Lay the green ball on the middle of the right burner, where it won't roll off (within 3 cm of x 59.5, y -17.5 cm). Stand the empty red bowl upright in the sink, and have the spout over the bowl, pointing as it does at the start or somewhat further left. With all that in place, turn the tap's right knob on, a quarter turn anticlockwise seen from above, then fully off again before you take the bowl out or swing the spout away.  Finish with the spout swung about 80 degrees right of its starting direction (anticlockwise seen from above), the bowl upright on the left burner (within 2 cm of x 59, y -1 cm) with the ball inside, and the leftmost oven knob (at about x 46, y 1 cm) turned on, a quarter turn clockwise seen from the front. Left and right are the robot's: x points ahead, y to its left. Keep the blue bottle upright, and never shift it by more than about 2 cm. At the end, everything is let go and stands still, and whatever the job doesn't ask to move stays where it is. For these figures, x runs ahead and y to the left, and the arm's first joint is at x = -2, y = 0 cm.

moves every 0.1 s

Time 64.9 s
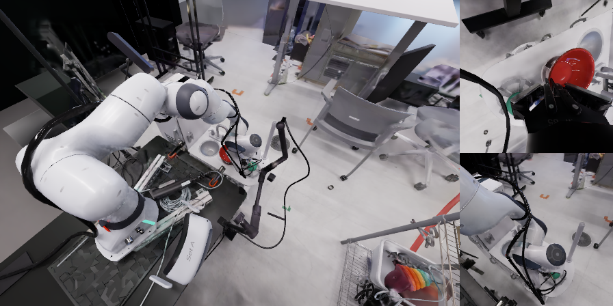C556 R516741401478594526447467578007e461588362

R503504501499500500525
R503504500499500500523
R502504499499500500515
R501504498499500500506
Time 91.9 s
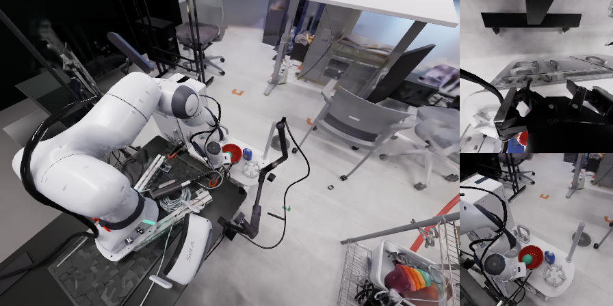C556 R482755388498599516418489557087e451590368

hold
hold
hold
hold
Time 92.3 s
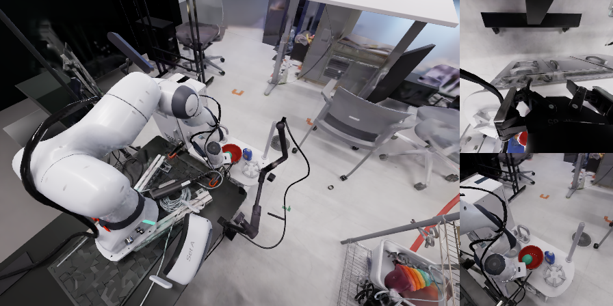C556 R482755388498599516418489557087e451590368

done
